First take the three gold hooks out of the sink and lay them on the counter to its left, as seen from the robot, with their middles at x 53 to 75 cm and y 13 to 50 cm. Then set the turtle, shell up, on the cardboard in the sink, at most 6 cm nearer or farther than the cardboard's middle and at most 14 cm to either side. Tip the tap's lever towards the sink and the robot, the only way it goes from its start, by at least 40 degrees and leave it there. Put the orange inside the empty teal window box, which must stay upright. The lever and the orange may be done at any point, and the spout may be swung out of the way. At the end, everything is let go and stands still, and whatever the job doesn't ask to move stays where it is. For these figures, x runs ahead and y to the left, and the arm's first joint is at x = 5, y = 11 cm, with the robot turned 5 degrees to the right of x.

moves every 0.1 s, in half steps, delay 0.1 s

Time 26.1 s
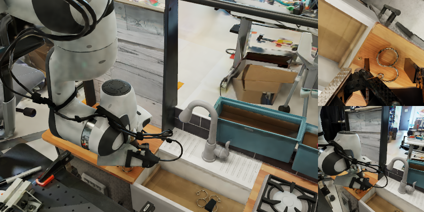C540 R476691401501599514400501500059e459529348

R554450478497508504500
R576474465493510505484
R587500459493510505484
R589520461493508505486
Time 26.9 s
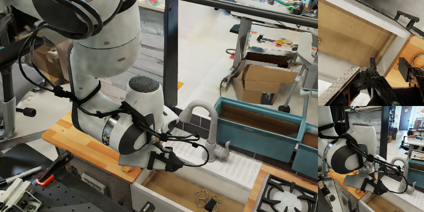C540 R494685393502599511401500510042e466525340

R568554490495502503500
R575558487495504503500
R579560486495504503500
R590562483495506503500
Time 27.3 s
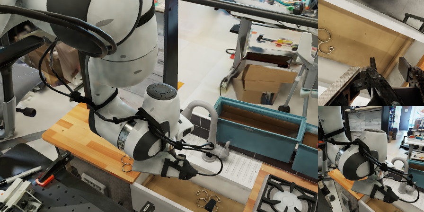C540 R504690390501600509401500515042e471529338

R577554487495502503500
R579558484495504503500
R575558485495502503500
R571558487495502503500
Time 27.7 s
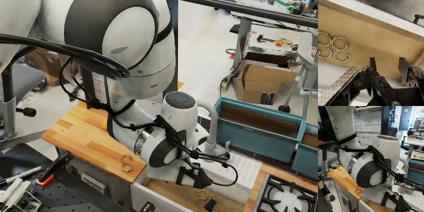C540 R514694387501600508402499520042e476535336

R567556488495502503500
R554550490
R543548494
R535546495496498501500
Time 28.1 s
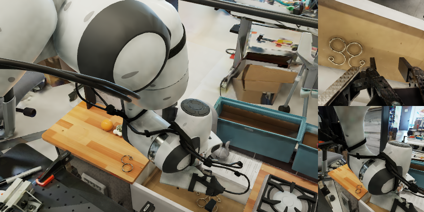C540 R522698384500600507403499523042e480540334

R529546496
R527544496
R525542496
R525540496
